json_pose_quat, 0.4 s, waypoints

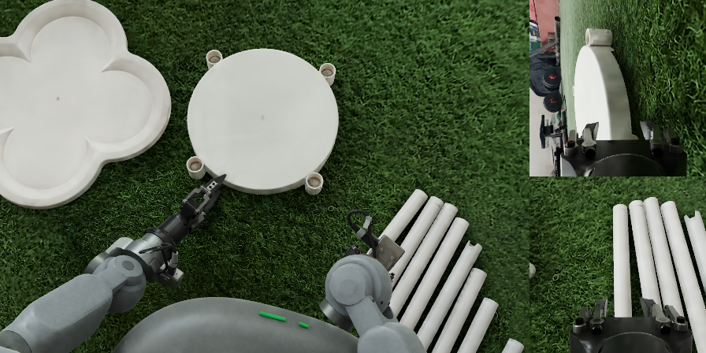R 359 -117 67, 34 -13 -93, -37 -93 0, 48. L 419 214 33, 87 -32 -39, -36 14 -92, 59. Camera 120 20 1244, 27 9 -96, 31 -95 0
{"right": {"position": [0.359, -0.117, 0.067], "rotation": [0.034, 0.965, -0.184, 0.183], "gripper": 0.048}, "left": {"position": [0.419, 0.214, 0.033], "rotation": [0.319, -0.475, 0.684, -0.452], "gripper": 0.059}}

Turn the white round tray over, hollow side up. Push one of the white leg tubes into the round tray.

{"right": {"position": [0.354, -0.114, 0.017], "rotation": [0.035, 0.965, -0.183, 0.182], "gripper": 0.047}, "left": {"position": [0.453, 0.202, 0.031], "rotation": [0.317, -0.477, 0.686, -0.450]}}
